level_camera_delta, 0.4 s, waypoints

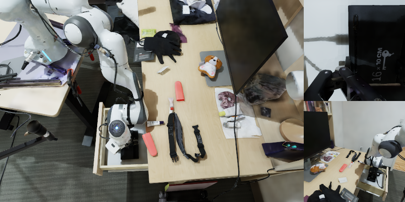R -141 1116 280, 1 100 5, 100 -1 6, 67. Camera 919, 0 89 45, 100 0 0

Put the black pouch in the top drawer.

R514499483495503495460
